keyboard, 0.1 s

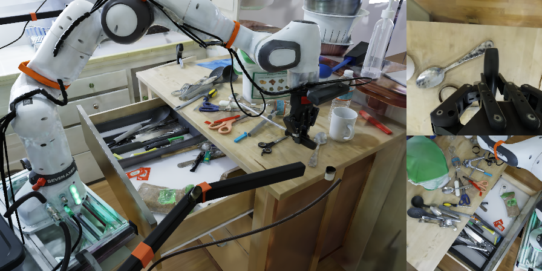R 302 530 820, 10 99 -13, -83 1 -56, 25. Camera 594, 0 54 84, 100 0 0

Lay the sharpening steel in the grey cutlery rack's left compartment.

> a9 r4 s6 x24
